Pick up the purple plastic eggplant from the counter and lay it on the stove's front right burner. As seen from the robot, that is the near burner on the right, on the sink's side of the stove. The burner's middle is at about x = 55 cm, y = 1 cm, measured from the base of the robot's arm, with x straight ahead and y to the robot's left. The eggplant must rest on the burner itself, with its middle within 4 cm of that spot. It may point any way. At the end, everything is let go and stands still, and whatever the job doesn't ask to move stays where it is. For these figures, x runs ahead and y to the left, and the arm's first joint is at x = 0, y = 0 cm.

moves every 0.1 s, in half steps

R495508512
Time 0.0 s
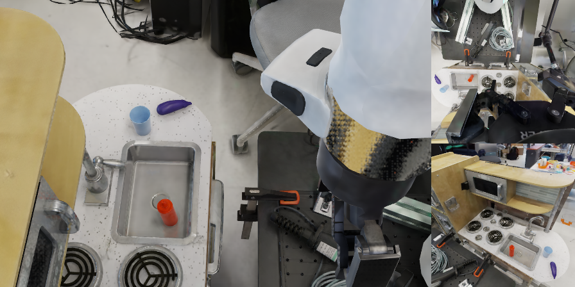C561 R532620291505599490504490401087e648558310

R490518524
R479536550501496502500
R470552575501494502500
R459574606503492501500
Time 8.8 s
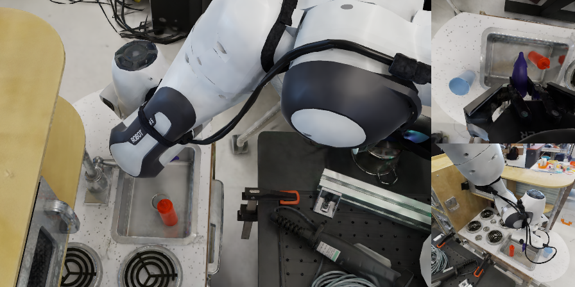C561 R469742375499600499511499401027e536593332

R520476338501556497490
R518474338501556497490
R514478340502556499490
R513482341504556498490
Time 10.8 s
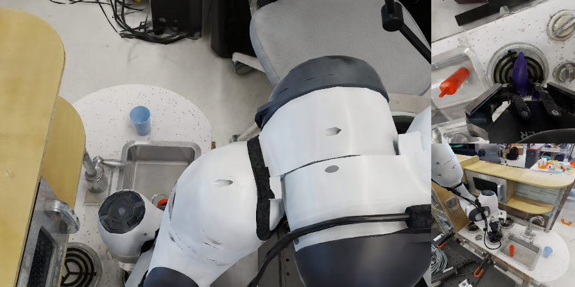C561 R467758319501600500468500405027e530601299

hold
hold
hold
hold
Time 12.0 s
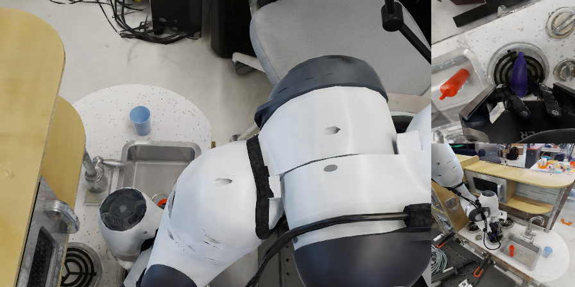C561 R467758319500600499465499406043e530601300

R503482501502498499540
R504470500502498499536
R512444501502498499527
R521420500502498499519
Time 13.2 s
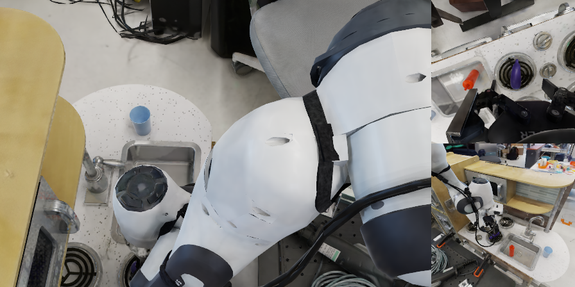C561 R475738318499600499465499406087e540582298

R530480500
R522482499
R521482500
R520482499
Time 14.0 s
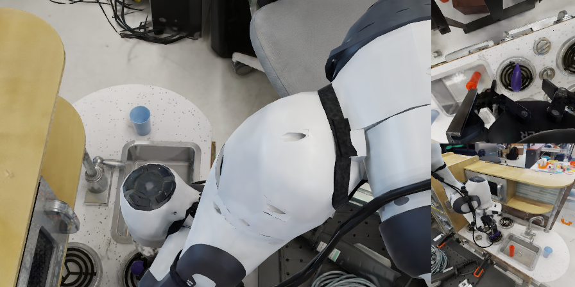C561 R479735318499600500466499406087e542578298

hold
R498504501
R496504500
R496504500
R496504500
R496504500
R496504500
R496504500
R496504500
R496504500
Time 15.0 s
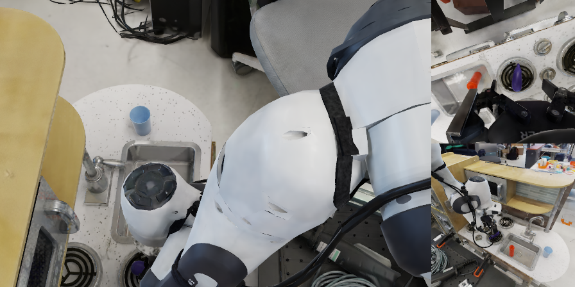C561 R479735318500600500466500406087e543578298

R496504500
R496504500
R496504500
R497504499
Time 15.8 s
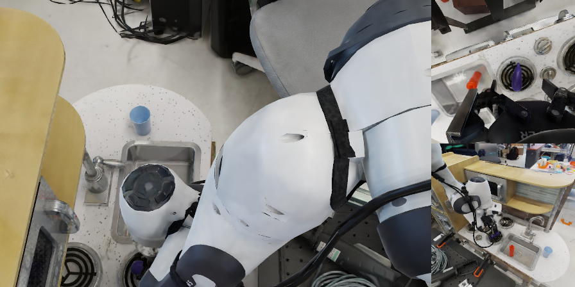C561 R479736318499600500466500406087e542579298

hold
hold
hold
hold
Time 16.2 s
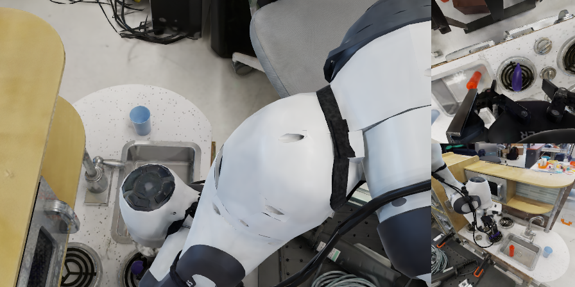C561 R479736318499600500466500406087e542579298

done
